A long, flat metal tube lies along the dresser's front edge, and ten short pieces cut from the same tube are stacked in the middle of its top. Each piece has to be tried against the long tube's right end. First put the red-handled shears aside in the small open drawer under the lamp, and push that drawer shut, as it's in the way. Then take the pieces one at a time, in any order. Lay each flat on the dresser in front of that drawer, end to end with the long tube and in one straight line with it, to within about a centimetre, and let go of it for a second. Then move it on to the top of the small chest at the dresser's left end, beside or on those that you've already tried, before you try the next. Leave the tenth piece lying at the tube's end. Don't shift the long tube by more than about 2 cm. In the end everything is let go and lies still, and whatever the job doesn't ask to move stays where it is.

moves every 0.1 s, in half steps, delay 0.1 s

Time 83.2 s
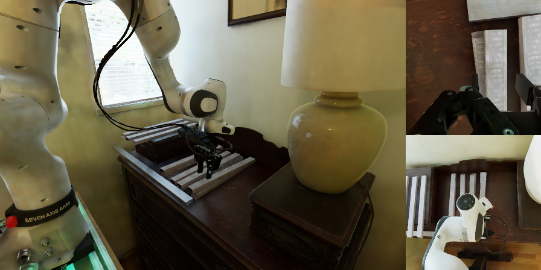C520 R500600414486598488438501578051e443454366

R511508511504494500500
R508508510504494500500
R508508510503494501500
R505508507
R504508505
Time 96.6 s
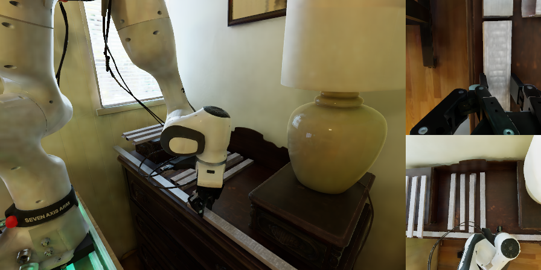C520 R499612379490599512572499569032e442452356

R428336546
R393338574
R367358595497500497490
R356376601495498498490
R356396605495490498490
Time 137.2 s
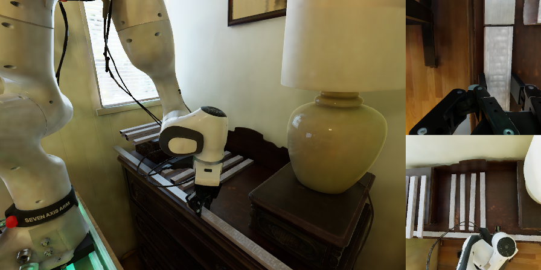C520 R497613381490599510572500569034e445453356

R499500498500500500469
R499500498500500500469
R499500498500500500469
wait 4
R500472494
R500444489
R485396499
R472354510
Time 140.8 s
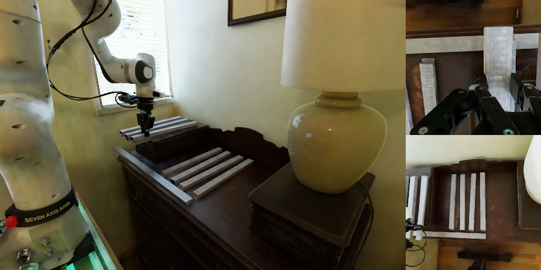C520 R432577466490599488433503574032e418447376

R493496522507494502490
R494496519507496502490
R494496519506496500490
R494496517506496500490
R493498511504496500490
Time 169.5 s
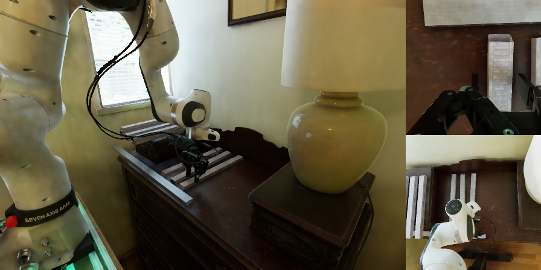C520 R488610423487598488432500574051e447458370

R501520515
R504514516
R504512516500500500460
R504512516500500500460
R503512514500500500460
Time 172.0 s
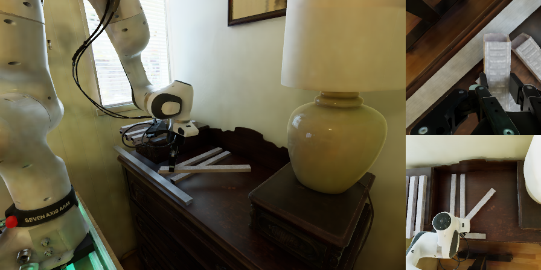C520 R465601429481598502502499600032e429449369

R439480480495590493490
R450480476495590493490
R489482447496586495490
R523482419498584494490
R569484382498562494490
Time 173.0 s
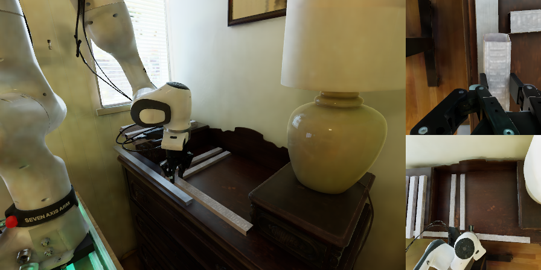C520 R476600404491599512575498567032e421445363

R614498366500492504490
R611508375502492506490
R585540408502492506490
R562566438503492507490
R533574473503492507490
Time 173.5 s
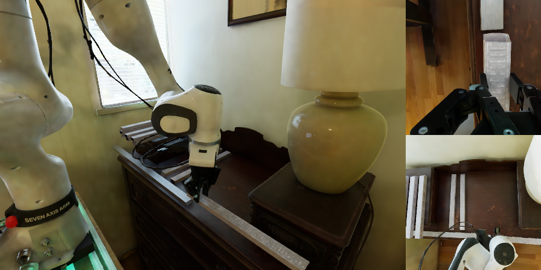C520 R497601379492599511574499567032e431447356

R518570496504492505490
R510546503503494503490
R504522500503494501490
R506502498502494499490
R504492494501494497490
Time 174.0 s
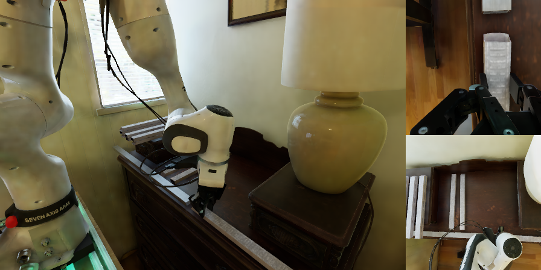C520 R500612378489599511574500567032e444453355

R502490495
R500490494
R498490494
R498490494
R498492494
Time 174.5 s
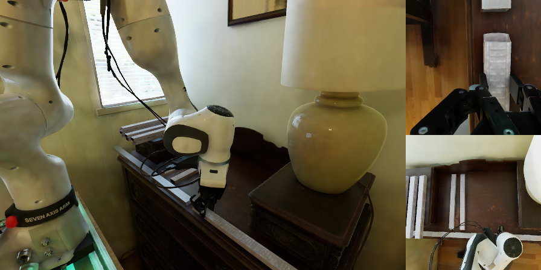C520 R501612378489599512572500569032e444453355

R497492497
R493494498
R492496501
R490498502
R493498503
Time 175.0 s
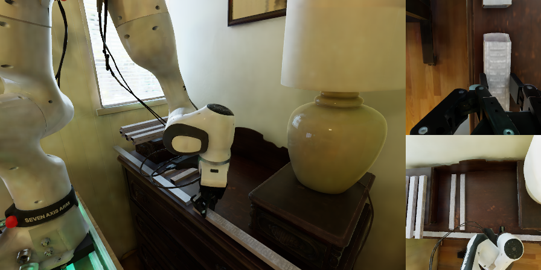C520 R501611377490599511572499570032e444453354

R494500502
hold
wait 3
R492502512
R482506521
R478508527501502502490
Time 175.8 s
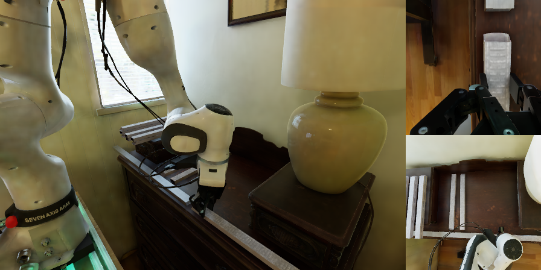C520 R500611378490599512572499570032e443453355

R476508528
R487506522
R495504515
R502504510499506498490
R503502507499506496490
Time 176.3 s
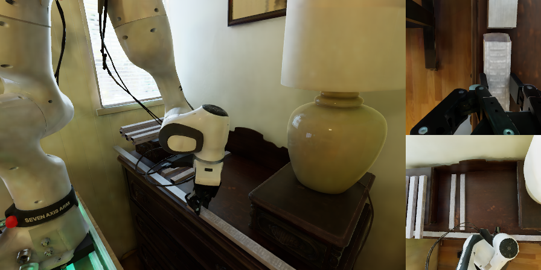C520 R496612381488598512571500571032e443453355

R505502507499506496490
R504502505
R501502504499502498515
R502502499500502500515
R503502497500502500515
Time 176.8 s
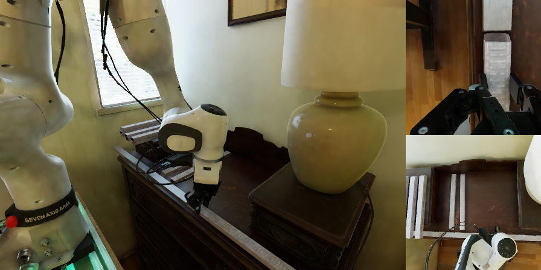C520 R496612382489599512572499569035e443453356

R502502495500500500508
R501502497
hold
hold
hold
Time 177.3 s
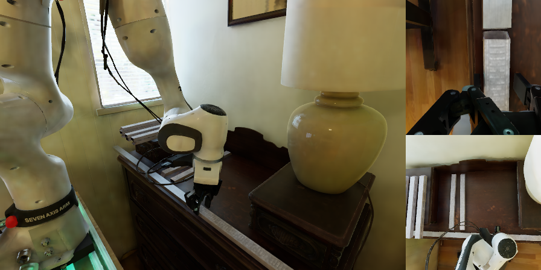C520 R497612382489599512573499568046e443453356

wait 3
R499504498
R499508498
R499510498
R500514500
R500512500
R500512500
R503510501
R503508501
R503508501
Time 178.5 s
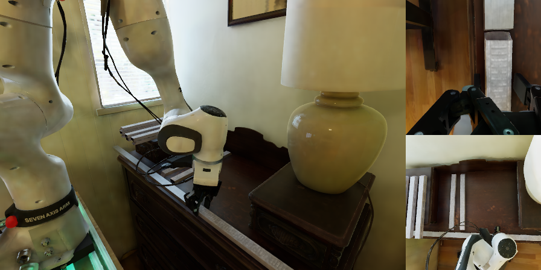C520 R496613381489599512573500568046e444453356

R504506500
R503506501
R502504499
R504504500
R504502500
hold
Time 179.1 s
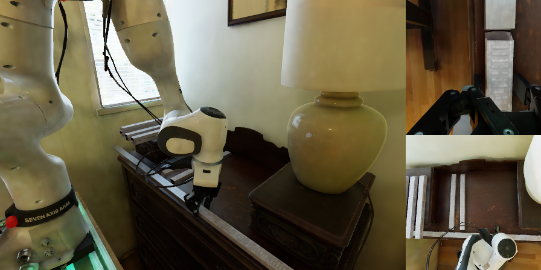C520 R496614381489599512573499569046e444453356

hold
hold
hold
hold
hold
R497500499498500501460
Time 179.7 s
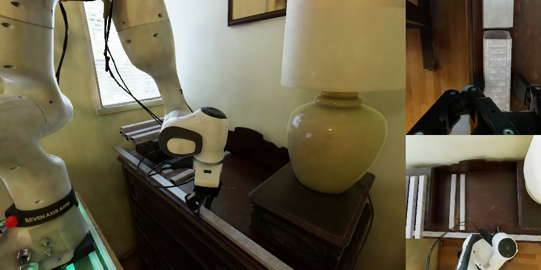C520 R497614382489599512573499569046e445454356

R497500499498500501460
R497498499498500501460
R498498501500502500466
R498498501500502500468
R498498501500502500468
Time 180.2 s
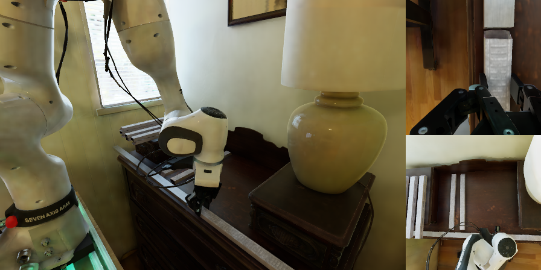C520 R497614382489599512572499569032e444453356

R498498501500502500468
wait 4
R498470494
R498440490
R483392500
R468348512
R440332544500496500490
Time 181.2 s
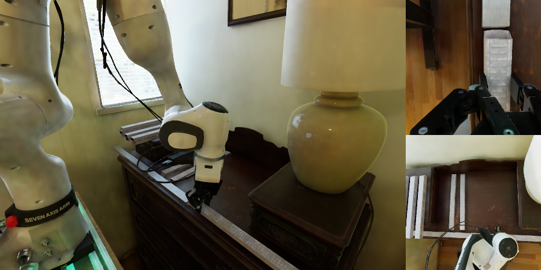C520 R497608382489599512573500569032e438451356

R413330569
R390346590499490496490
R379360600499486496490
R376380608500476496490
R379394611500468496490
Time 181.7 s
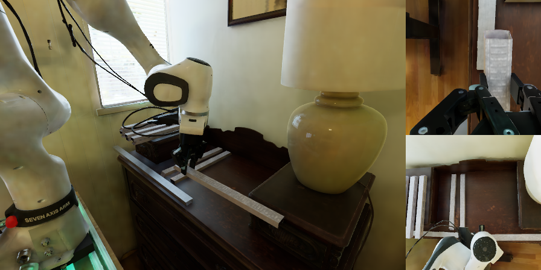C520 R483581397486598511568501573032e407443359

R380416619500456496490
R383434627501444497490
R385454637504432499490
R388464646504424500490
R390472652505416502490
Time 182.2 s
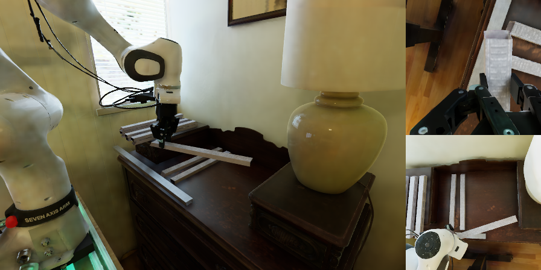C520 R461569421487599504542501591032e388444357

R393478655504412505490
R395482659503408507490
R397486660503406507490
R399488664502406510490
R397488664500406511490
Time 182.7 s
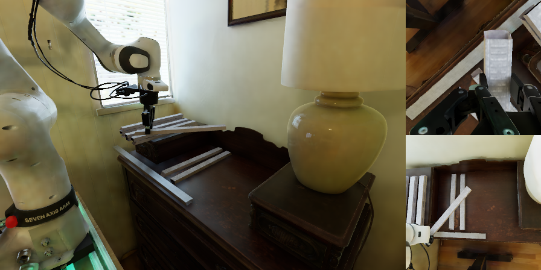C520 R440565447489599497490501599032e392444360

R400492661500408513490
R402496660500412513490
R420518634501428515490
R437542611499442515490
R462554576499462513490
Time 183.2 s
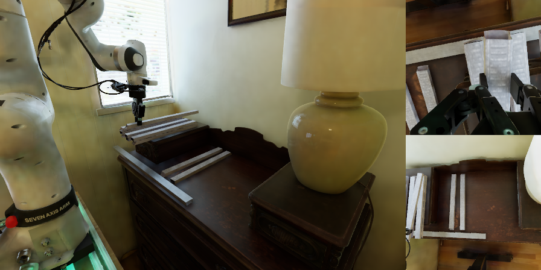C520 R423565472492599491442503581032e410446373

R478556551498476511490
R489536534500486511490
R495516527502492506490
R496502525503496503490
R498496522505496502490
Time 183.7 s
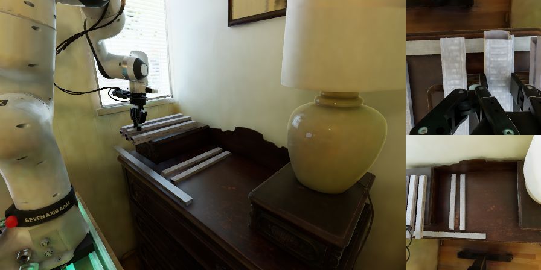C520 R420574478489599488432501574032e423451382

R496496518
R498496518
R499496515
R500498511
R500500506
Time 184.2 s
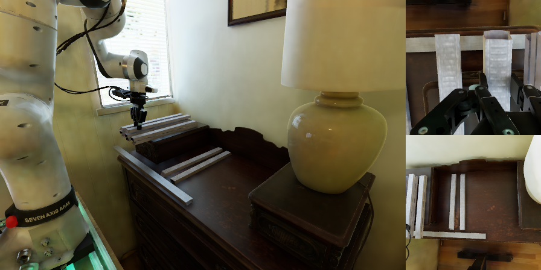C520 R419573480489599489432500573032e423451382

hold
hold
hold
hold
hold
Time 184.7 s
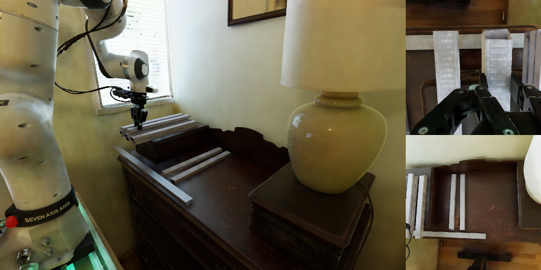C520 R419573480488599489431499572032e424451383

hold
R497502499
R496506501
R496506501500500500514
R497506499500500500514
R499504498499502498514
R501504497499502498508
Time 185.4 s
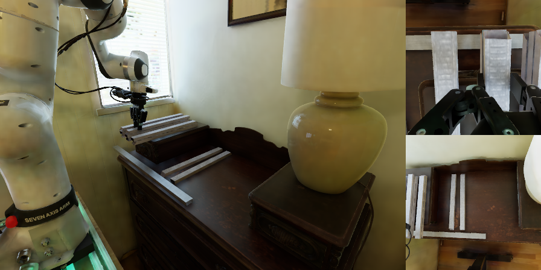C520 R419573481488599490431499572042e424451383

R501504497
R501504497
R501504497
R501504497
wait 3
R506476493
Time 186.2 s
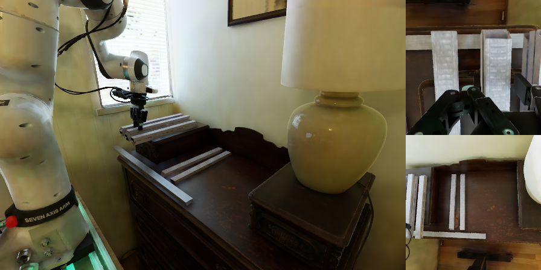C520 R419574481488599490431499572047e424451383

R511450489
R551446460498500501500
R587448429
R619476400497496503512
R635504381496494501512
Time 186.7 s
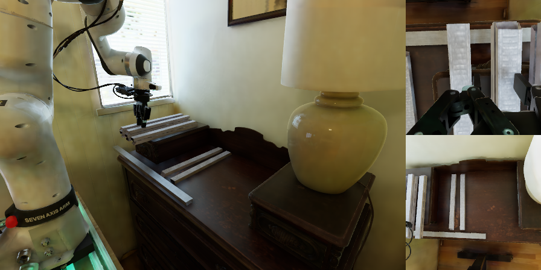C520 R427569478488599490432499573048e422450379

R635526371496494501510
R630536375499494503500
R626542380501494504500
R624544386503494503500
R620556391503494501500
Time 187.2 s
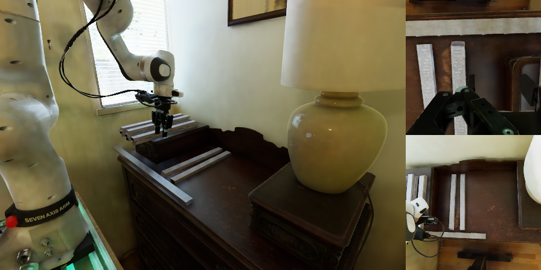C520 R454576457488598487432501573059e422447373

R615570397503492501500
R598592414501492502500
R579612432501492504500
R551616460501492504500
R532614477502492506500
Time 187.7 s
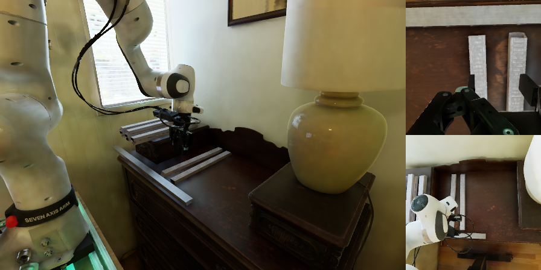C520 R475591439489599487431502572059e432450371

R514592493502494506500
R505570502
R503538509
R504516511
R506500511
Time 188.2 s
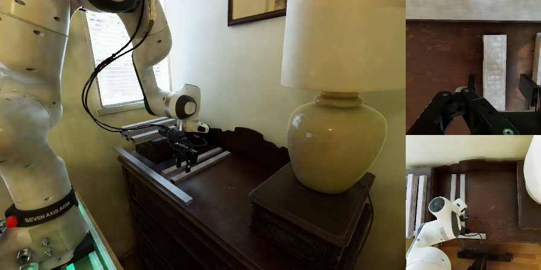C520 R477606436487598487429499570059e444457374

R507496508
R507496506
R505496502
R503498501
hold
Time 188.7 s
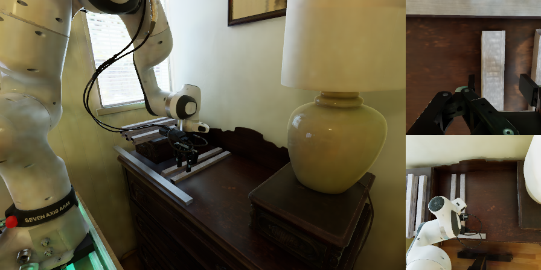C520 R478606437487598488429499570059e445457374

hold
hold
R499518498
R501536497
R499546498
R499552503
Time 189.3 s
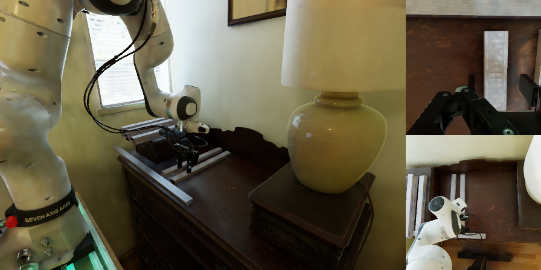C520 R478608436488598487429501570059e446458375

R500538506
R501524508
R502510510
R503504507
R502502506504500499460
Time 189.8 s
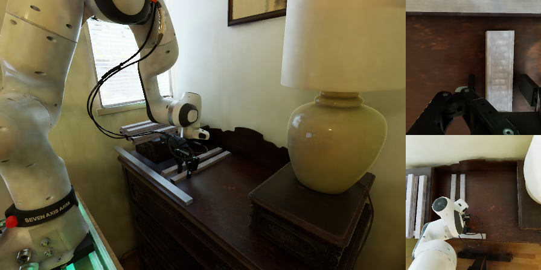C520 R478613436487598487429500570059e449461377

R501502504502500499460
R498502501502500499460
R497502499500500500460
R497502499500500500463
R497502499500500500468
